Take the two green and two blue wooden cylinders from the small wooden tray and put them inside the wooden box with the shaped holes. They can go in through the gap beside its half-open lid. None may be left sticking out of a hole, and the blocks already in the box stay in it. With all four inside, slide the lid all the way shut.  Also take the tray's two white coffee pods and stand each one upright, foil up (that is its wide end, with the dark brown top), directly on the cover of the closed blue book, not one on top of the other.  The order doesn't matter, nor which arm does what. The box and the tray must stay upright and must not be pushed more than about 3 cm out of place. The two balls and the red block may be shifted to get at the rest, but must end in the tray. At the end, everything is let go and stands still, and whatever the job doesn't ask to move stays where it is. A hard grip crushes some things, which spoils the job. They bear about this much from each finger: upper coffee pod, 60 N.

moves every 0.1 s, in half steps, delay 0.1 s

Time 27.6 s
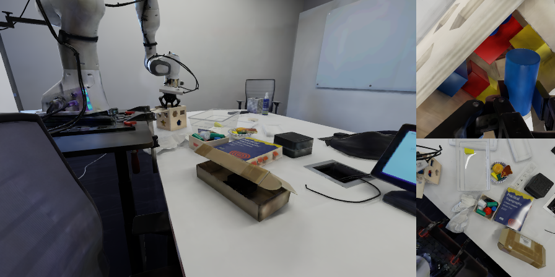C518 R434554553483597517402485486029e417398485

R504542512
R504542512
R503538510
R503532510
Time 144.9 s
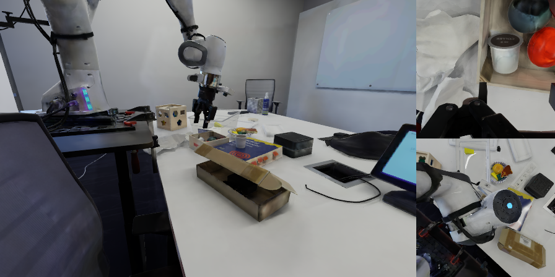C518 R490551452480598503561515422063e444388443

hold
hold
hold
R499524506500500500474
R501548512500502500474
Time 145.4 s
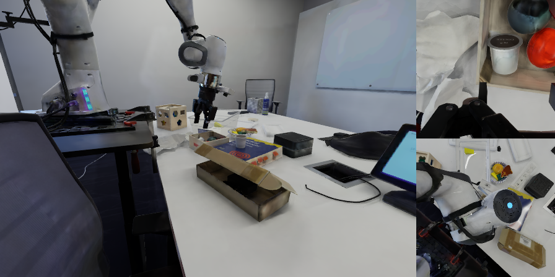C518 R490551452480598503561515422062e445388443

R501548512500502500477
R501556514502502499486
R501556514502504499495
R502546513
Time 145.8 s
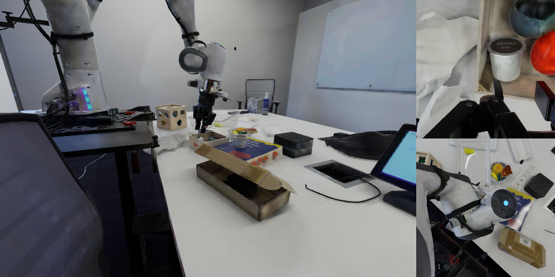C518 R490557452479598502561514422038e448392445

R501542512
R500536510503504498500
R499532508505504496500
R499522508506504498500
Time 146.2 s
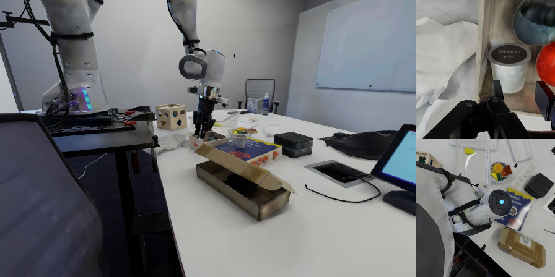C518 R489563453480598501561514422038e451397446

R499520506
R499518506
R499516506
R498518507
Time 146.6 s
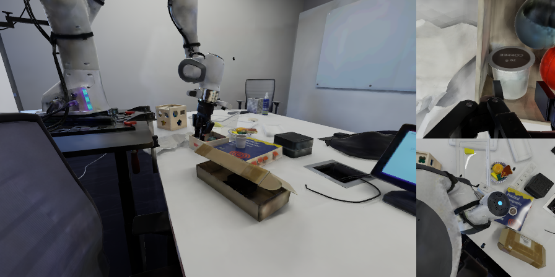C518 R488566453479598502559514421038e453399446

R498520507
R498516507
R499512506
R501506504
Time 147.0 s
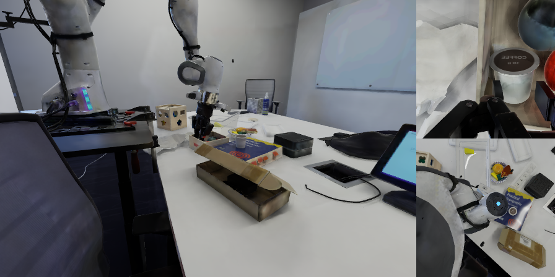C518 R487568454479598502559514421038e454401446

R504502505
R504502505
R504502505
R501502502
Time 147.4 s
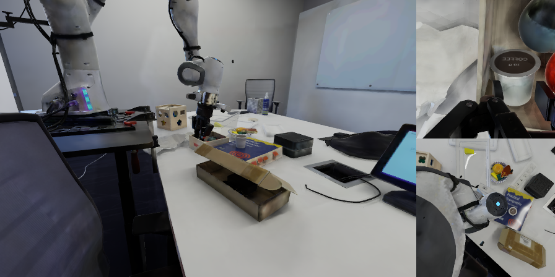C518 R488569454480598503559515421038e454401446

hold
hold
hold
R502502496
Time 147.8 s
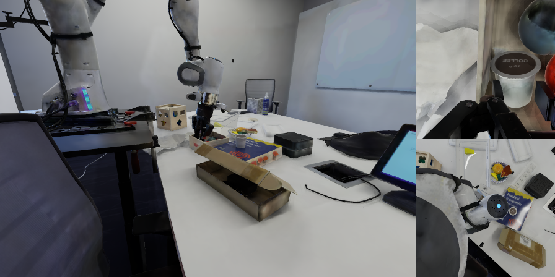C518 R488569454480598505559516421038e455401445

R506502491
R508502487
R511502482
R511504482
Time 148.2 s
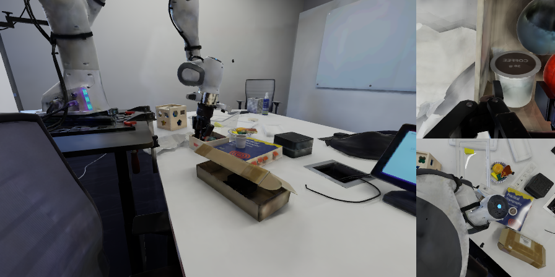C518 R488569454480598505559516421038e455401445

R510504483
R508504484
R507504485
R505504489498498501509
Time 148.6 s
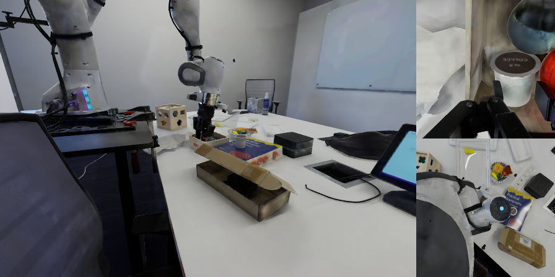C518 R490569452481598505559516421038e455401443

R503504490497498502509
R503504490497498502507
R504502492
R504502492
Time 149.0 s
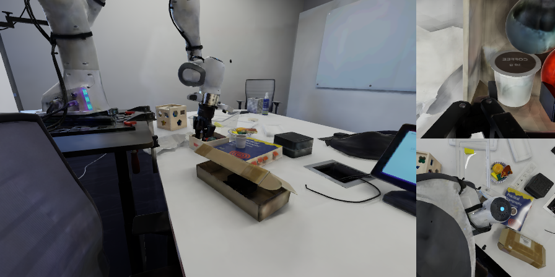C518 R490569452481598505559516421047e456402443

R502502493
R502502493
R501502494
hold
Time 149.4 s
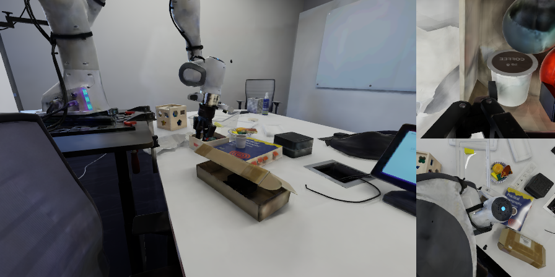C518 R490569451480598504560516421047e456402444

hold
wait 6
R498506504
R497508510
R497510512
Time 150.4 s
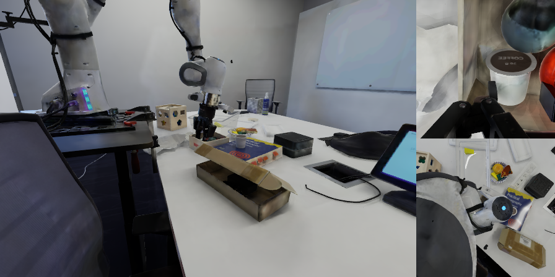C518 R490569451480598504560516422047e455402444

R496512515
R497516512
R499520508
R500520507
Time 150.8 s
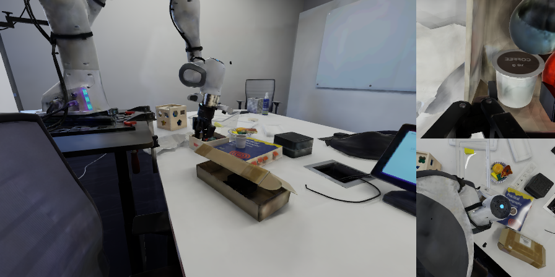C518 R489570452479598504561516423047e456402445

R502522506
R504528505500506497500
R504528505500506497500
R506524505499506496500
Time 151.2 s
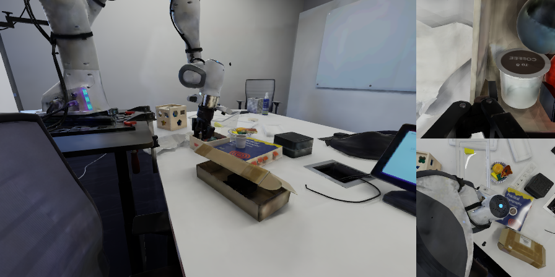C518 R488571452478598503561516423047e456403445

R509518506501506494500
R509516506501506494500
R509516506501506494500
R509514506501506494500
R509514506501506494500
R509514506501506494500
R509514506501506494500
R509516506501506494495
R508516507501506494495
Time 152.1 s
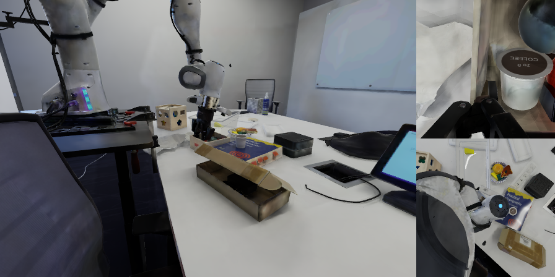C518 R488572452478598503561516423046e456404446

R508518507501506494500
R506518508501506494500
R509514508501506494500
R507512510501506494500
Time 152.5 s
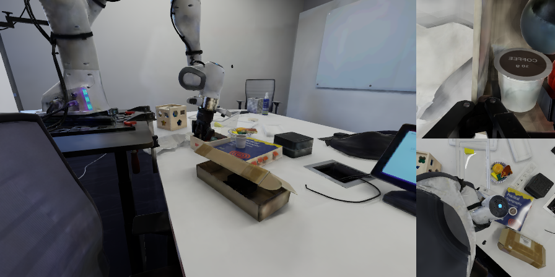C518 R488573452478598503561516423041e457405446

R504510509502506496500
R502508509500506497500
R500508510500506497500
R498508511500506497500
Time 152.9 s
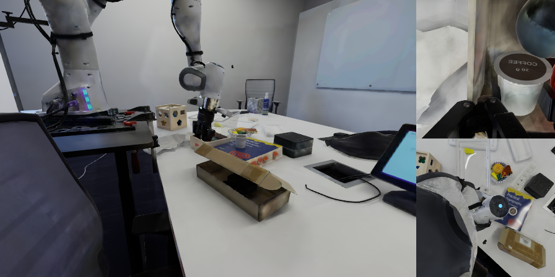C518 R489574452479598503561515422041e457406446

R498506511
R498506511
R495506511
R495506511
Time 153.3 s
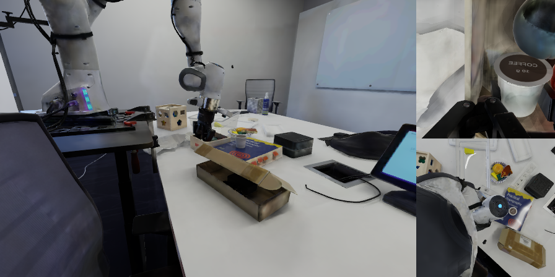C518 R489574452480598502561514422041e457406446

R495504511
R496502508502502499460
R498500504503502500460
R498500504503502500461
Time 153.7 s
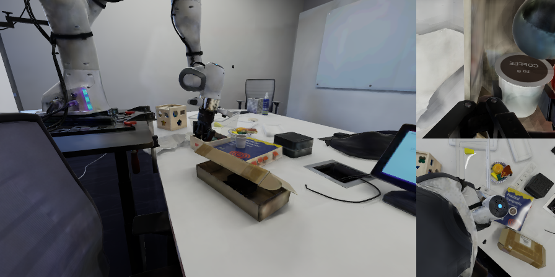C518 R489574452480598502561514422039e457406446

R498500504503502500461
R498500504503502500461
hold
R501490504
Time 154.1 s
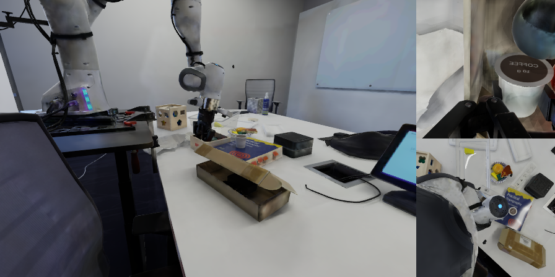C518 R489574452480598503560515422039e458406446

R501480504
R502462503
R502444503
R502420503
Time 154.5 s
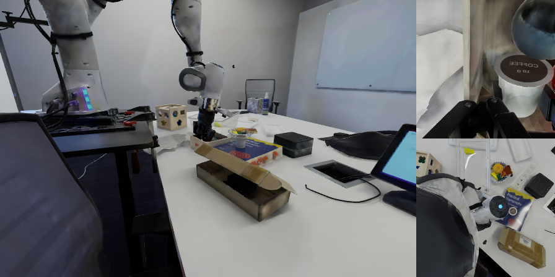C518 R490574452480598503560515421039e457405445

R498402501
R488370497
R479344495
R473326497
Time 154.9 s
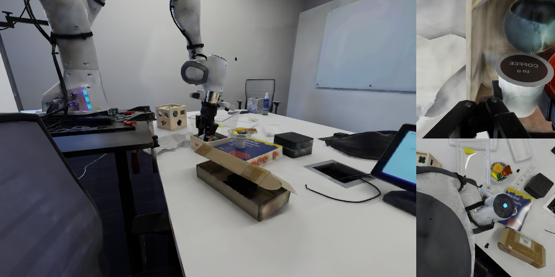C518 R493565452481598504560515421039e453399444

R467360499
R462358498
R460398497
R464428494
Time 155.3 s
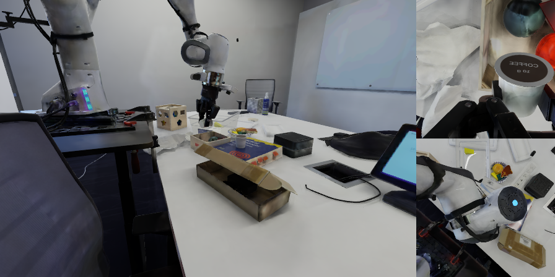C518 R494548453481598504560515421039e443387443

R466454495
R468468494
R471474494
R479474498
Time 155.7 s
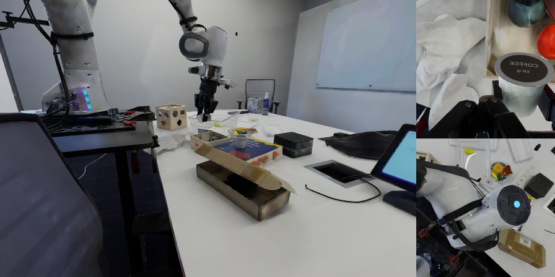C518 R491543452481598504560515421039e439383441

R488478501
R496484501
R500492500
hold
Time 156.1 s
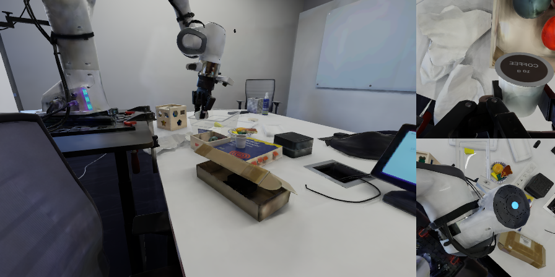C518 R489540452480598504560515421039e436380441

R502504499
R503506500
R503506500
R503506500
R503506500
R503506500
R503506500
R503506500
R503506500
R504506502
R506504501
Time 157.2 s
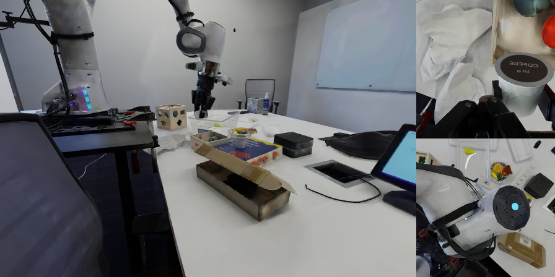C518 R488540452480598504560516421039e436380441

R507502502
R506502501
R504500502
hold
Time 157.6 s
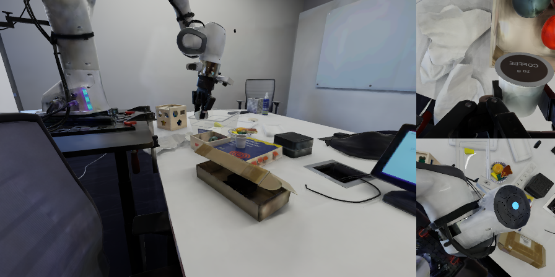C518 R489540452480598504560515421039e436381441

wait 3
R502502499e502500499
R509504498503498500490e506504498
R518508497506496501490e515510497
R531512495510494503490e526518495
R544518492514492505490e538528492
R554522493520488507490e549538486
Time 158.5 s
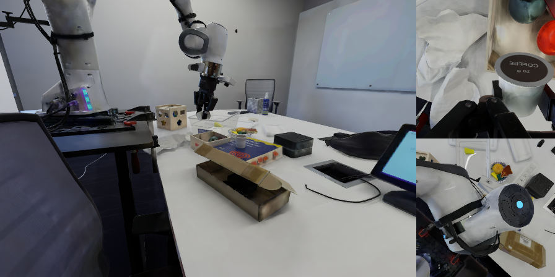C518 R492541452480598504561516423039e438382441

R562528494526486508490e559546482
R572534497533484508490e565556477
R579538499536482506490e570564471
R588540502542480504490e574572466
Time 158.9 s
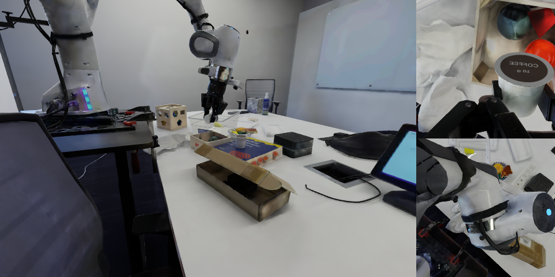C518 R502544449477596515566527430039e446388438

R594542503547480500490e574580458
R602542504551478495490e574586453
R607540504556478489490e571592445
R611538503559478482490e567596439
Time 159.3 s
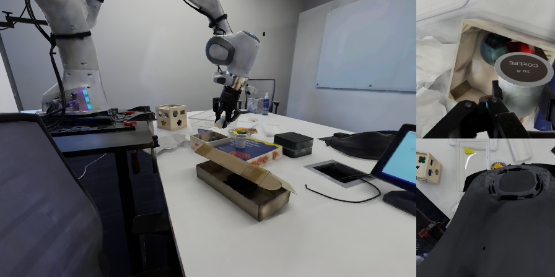C518 R516549448476591533574539445039e455398432

R614534500559478476490e560600433
R616528496560478471490e555602430
R617522494561480465490e548604427
R616516489559482459490e540604426
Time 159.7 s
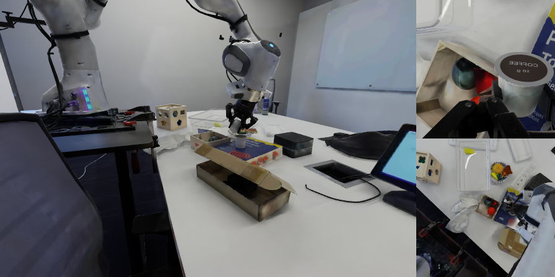C518 R529553446481583552583542463039e462409424

R615510485556484454490e533604426
R610502481553486451490e525600429
R602496477548488450490e518596433
R594492473543492451490e513590436
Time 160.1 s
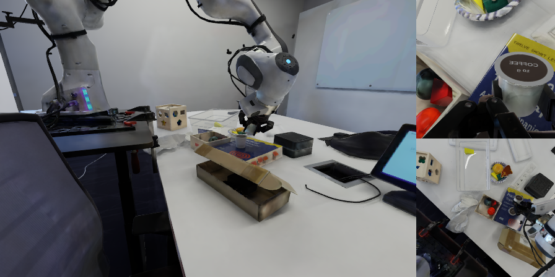C518 R544554442492571570593531479039e467422415

R584490473540494453490e507584442
R574488473534496455490e503576450
R562488477529498461490e502566459
R550488483522498469490e499554468
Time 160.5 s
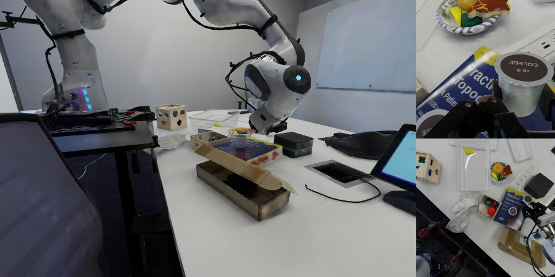C518 R555552437504558581598512487039e468431407

R538490492518498477490e499540478
R526492498511500485490e501528487
R518496504510500490490
R512496506508502494490
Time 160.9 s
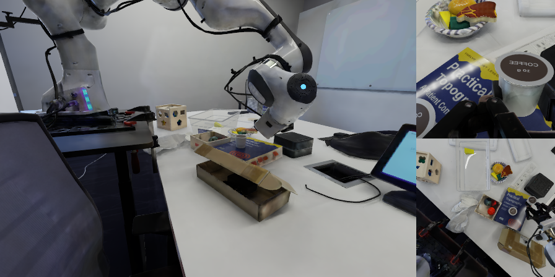C518 R559551434508553584599503488039e468436404

R509496506506502495490
R508496504506502495490
R507494502506502495490
R504496502505502496490
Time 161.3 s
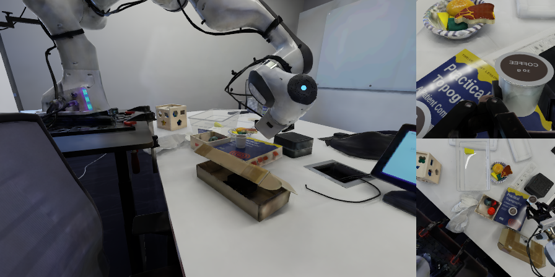C518 R560551435509552585599502488039e468437404

hold
hold
hold
hold
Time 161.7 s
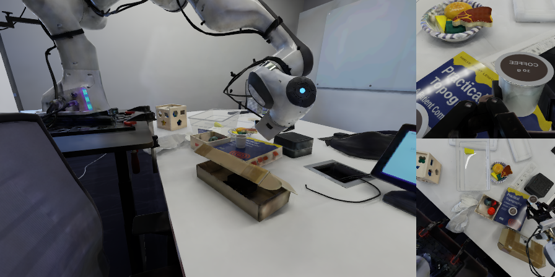C518 R560551435510550586599501487039e468438403

hold
R498518501
R500534500
R500536500
R502540499
R504538499
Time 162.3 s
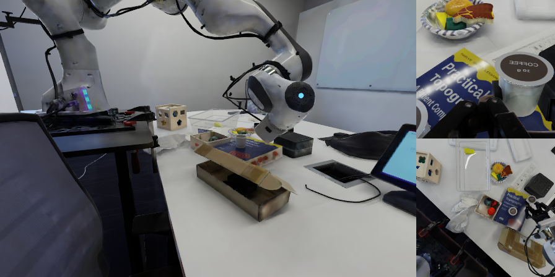C518 R560554435510550586599502488039e468440403

R506534498
R506530498
R506524498
R506522498
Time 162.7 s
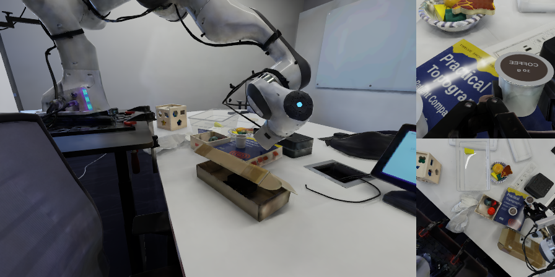C518 R560559435510550586599502488039e468445403

R504520499
R504520499
R503518498
R503516498
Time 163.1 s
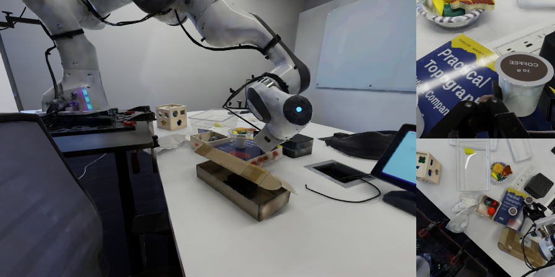C518 R560561435510550586599502488039e468447403

R503512498
R503508498
R503504498
R503502498
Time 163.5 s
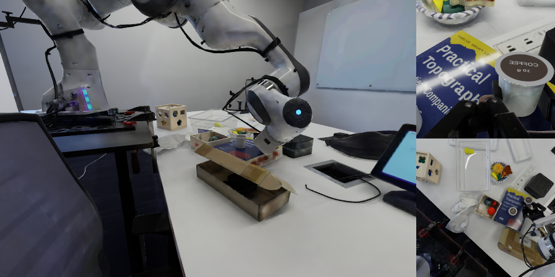C518 R560562435510550586599501488039e468449403

hold
hold
hold
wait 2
R500502500500500500525
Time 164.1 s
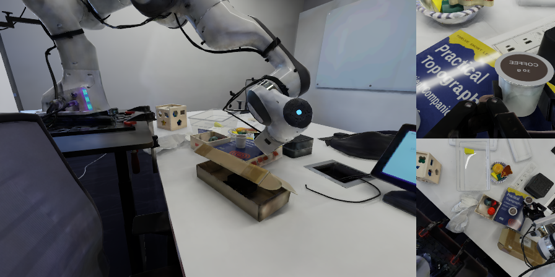C518 R560563435510550586599501488039e468449403

R500502500500500500525
R500502500500500500525
R500502500500500500519
R500502500500500500511
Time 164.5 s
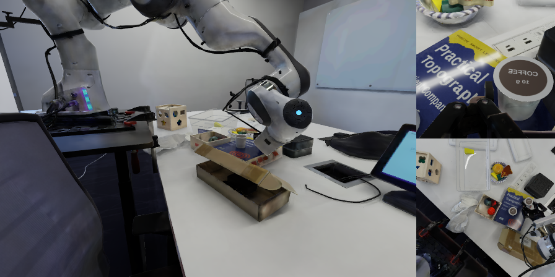C518 R560563435510550586599501487057e468449403

hold
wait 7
R498490487
R497478472
R496464464
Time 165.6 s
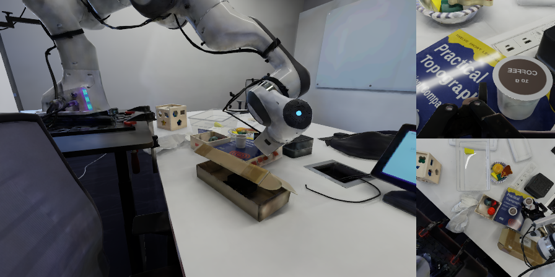C518 R561563434511550586599501487064e468449403

R490452460
R488416469
R483386480
R478364491499496506500
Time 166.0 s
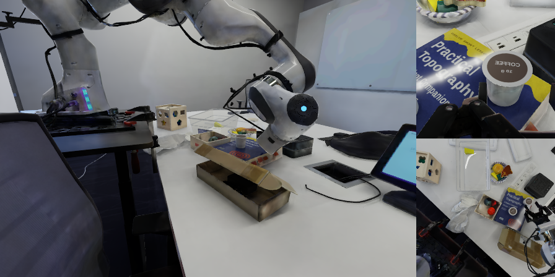C518 R563556428513549586599499486064e467445400

R472352499499496506500
R467388502499496508500
R462428503499496508500
R460466502499498508500
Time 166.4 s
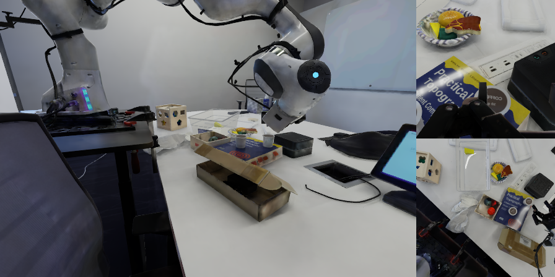C518 R564539428512549586599498487064e466434400

R462486503499498508500
R467492502499498508500
R473490500499498506500
R478486501
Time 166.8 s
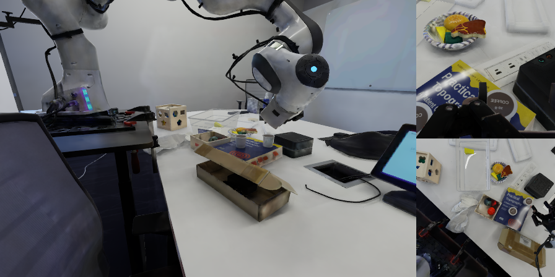C518 R562539428511549586599500487064e466430400

R485488503
R491492504
R495498504
R500502503
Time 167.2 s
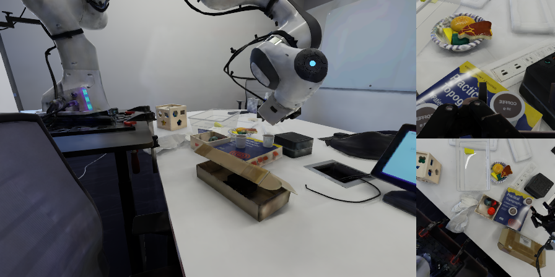C518 R559537428509550586599501488064e465427401

R503504500
R504504499
R506502498
R507502500
R507502500
R507502500
R507502500
R507502500
